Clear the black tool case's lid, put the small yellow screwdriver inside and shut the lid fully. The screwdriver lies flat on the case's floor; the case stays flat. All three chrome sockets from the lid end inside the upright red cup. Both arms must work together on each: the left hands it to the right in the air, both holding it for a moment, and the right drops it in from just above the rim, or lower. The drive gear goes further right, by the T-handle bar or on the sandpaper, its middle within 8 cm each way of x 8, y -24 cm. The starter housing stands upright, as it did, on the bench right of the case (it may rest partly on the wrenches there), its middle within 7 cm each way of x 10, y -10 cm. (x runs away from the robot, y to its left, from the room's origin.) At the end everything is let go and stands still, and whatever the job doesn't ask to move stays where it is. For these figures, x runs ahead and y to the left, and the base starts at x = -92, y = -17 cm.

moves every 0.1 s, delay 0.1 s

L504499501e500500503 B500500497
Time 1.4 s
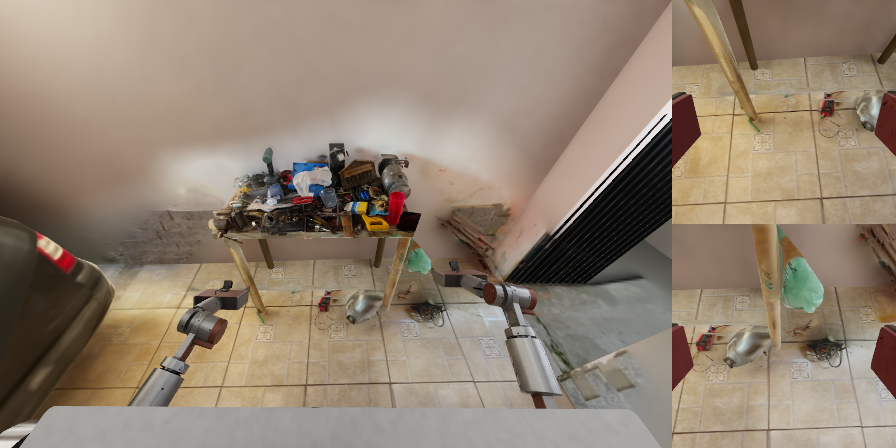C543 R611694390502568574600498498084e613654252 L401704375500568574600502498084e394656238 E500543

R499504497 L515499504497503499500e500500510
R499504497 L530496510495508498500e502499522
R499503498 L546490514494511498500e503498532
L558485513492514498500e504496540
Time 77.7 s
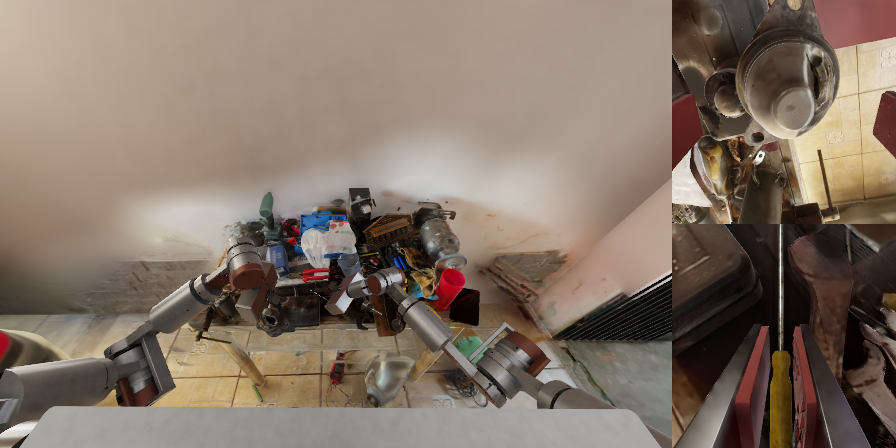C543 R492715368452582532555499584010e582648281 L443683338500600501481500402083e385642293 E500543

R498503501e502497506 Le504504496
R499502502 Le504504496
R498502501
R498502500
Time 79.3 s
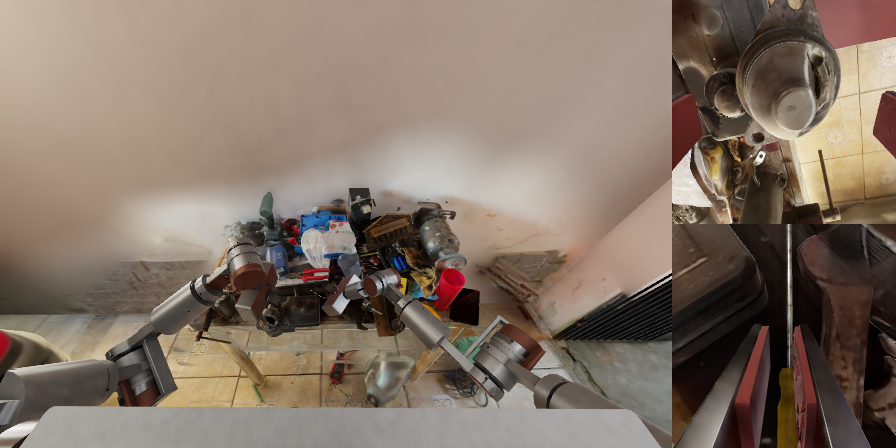C543 R490718368452582532554499584010e581647284 L443684338500600501480501402083e386643293 E500543

hold
hold
R498503502
R496506504
R496506503
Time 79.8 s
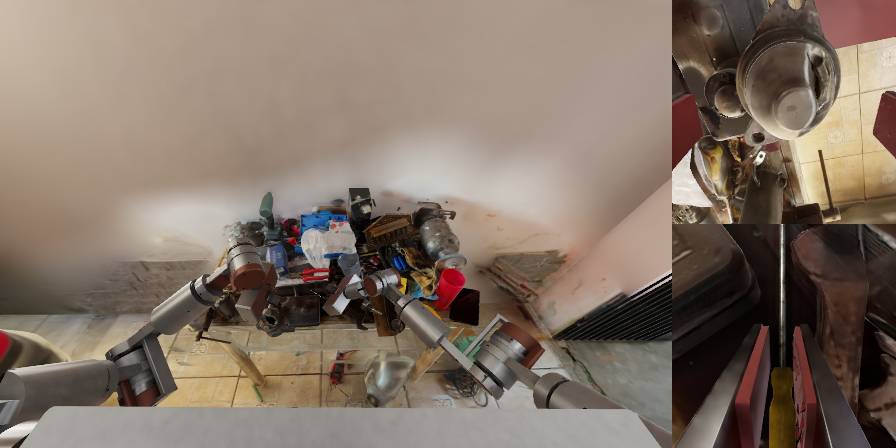C543 R490719369452582532555499584010e581647284 L443684338500600501480501402083e386643293 E500543

R496505502
R496505502
R496505503
R498503502
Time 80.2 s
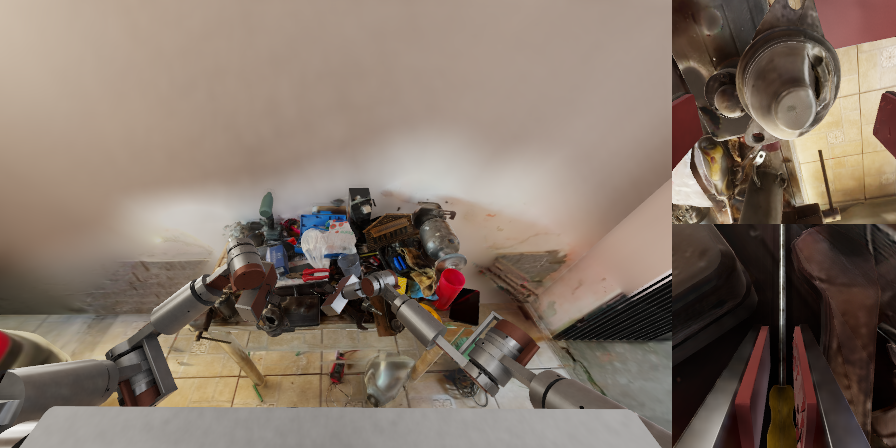C543 R488722370452582532555499584010e578645285 L443684338500600501480501402083e386643293 E500543

hold
R500499500500500500489
R500499500500500500489
hold
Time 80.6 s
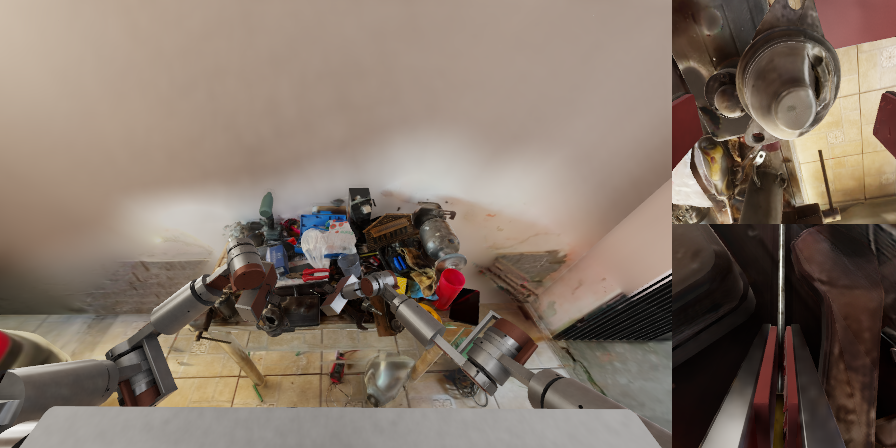C543 R488722371452582532555499584003e578645285 L443684338500600501480501402083e386643293 E500543

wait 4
R500497500
R500493500
R501489501
R502487502
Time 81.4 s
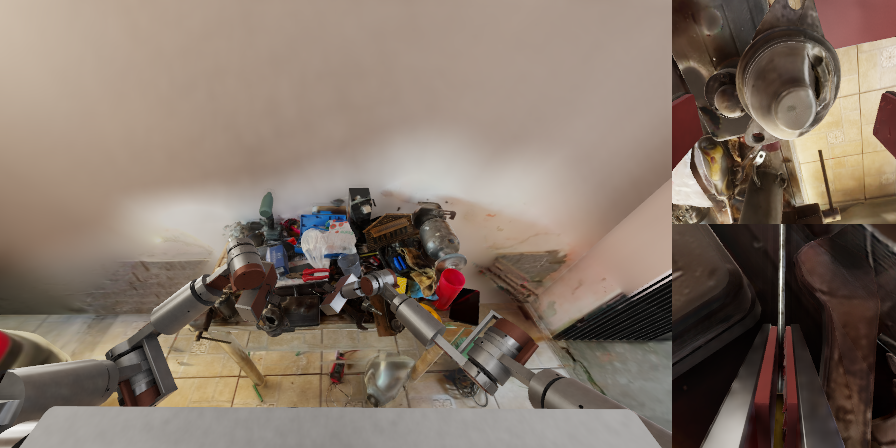C543 R487720370452582532554499584002e578645286 L443684338500600501480501402083e386643293 E500543

R502492502e507497507
R502492501e508498506
R503488500
R502486499
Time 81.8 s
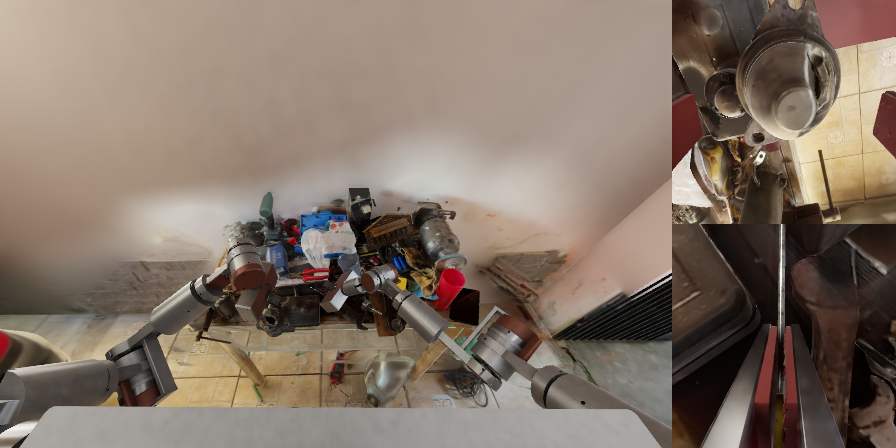C543 R488715371452582532554499584002e581645287 L443684338500600501480501402083e386643293 E500543

R502490500
R506496497
R511498494
R513499493
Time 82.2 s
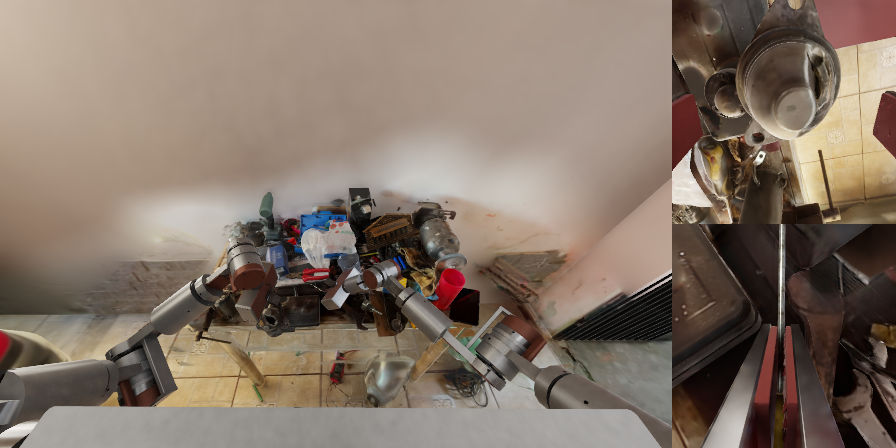C543 R489711371452581532554499584002e583645288 L443684338500600501480501402083e386643293 E500543

R513499492
R508500495
R508500496
R510498493
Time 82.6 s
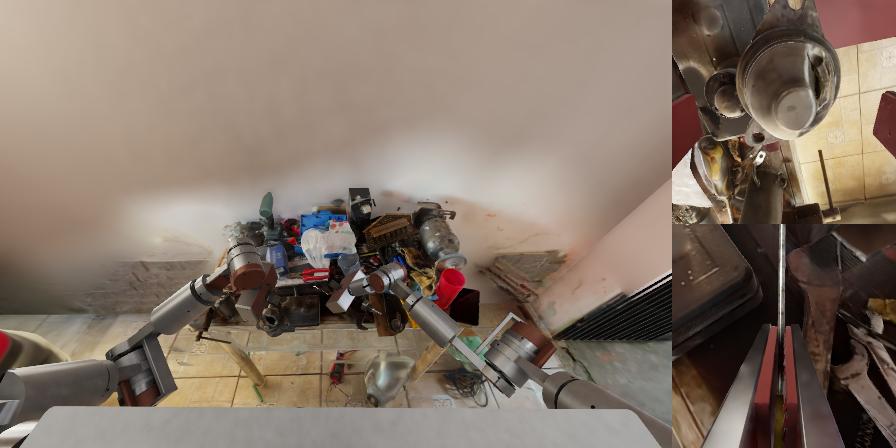C543 R494711367452581532554499584002e589648285 L443684338500600501480501402083e386643293 E500543

R513499492
R512500494
R509500495
R509497495
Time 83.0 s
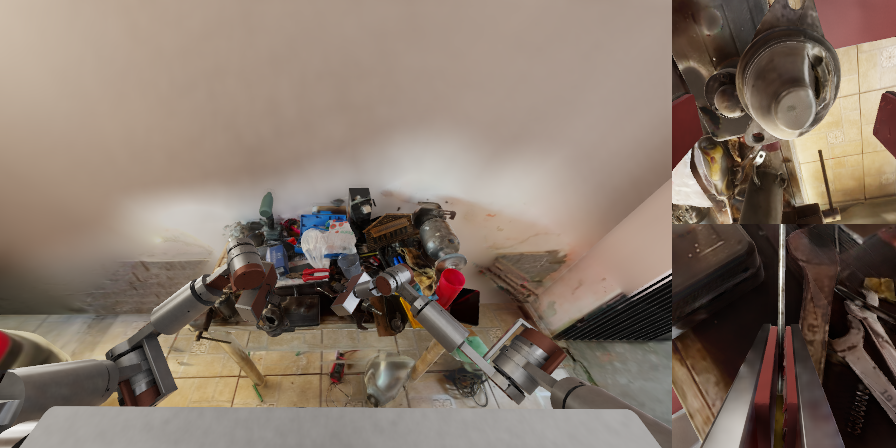C543 R498710365452581532554499584002e593649282 L443684338500600501480501402083e386643293 E500543

R510494494
R511494494
R511494494
R508491496
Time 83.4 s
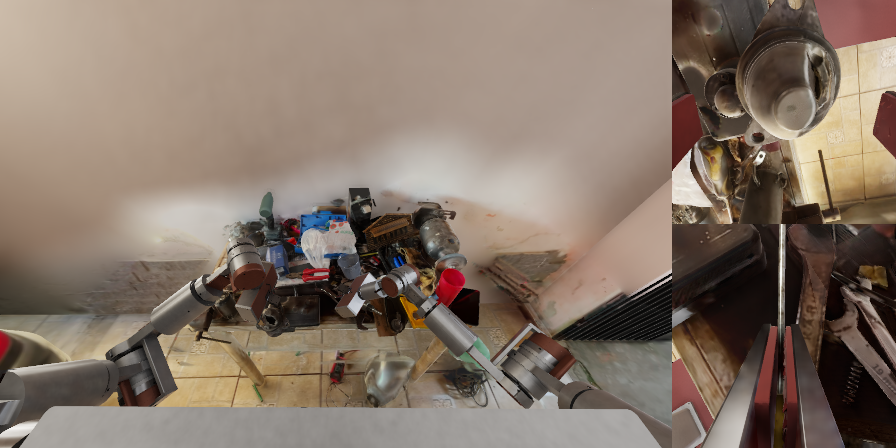C543 R502708362452581532554499584002e597651281 L443684338500600501480501402083e386643293 E500543

R504488498
R502487499
R502492500
R501498500
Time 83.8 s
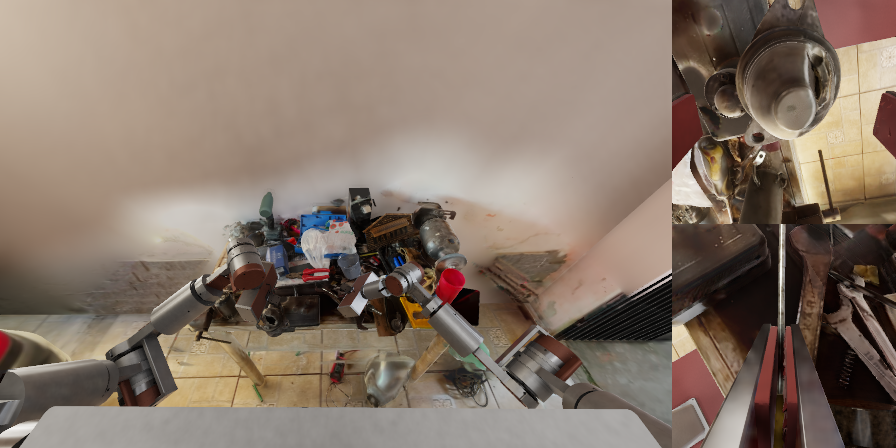C543 R503704360452582532554499584002e599651280 L443684338500600501480501402083e386643293 E500543

hold
hold
R505498500500498500498e505499501
R518492499501494499498e517498503
R534483497502488498498e532496503
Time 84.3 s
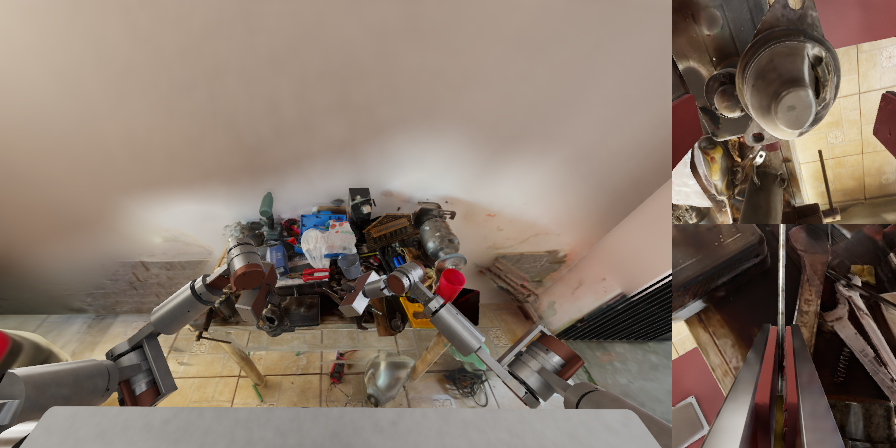C543 R506702360451582531552499585002e602650281 L443684338500600501480501402083e386643293 E500543

R547475494503483498498e544494503
R554468489505480499498e553491501
R557465484507478499498e557488498
R555464479507477499498e554486496
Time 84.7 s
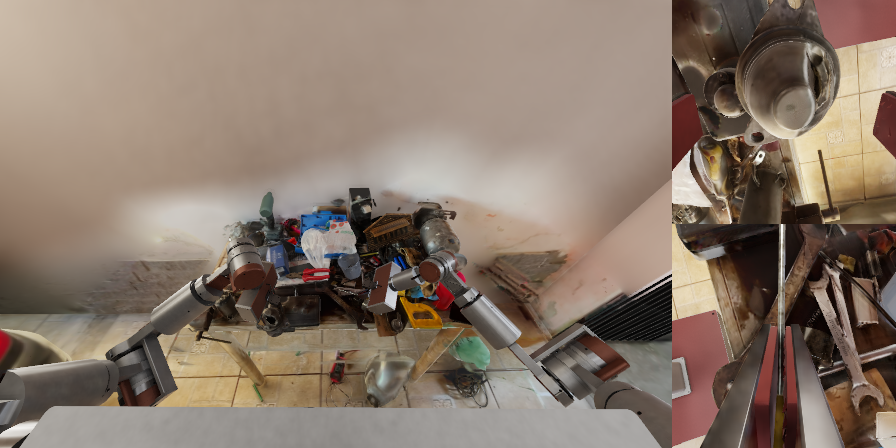C543 R525691356446581522526492596002e620647281 L443684338500600501480501402083e386643293 E500543

R547467477506479499498e545486496
R537473480505483499498e536487496
R523484487504490499498e522492497
R509494495502496499498e509497498
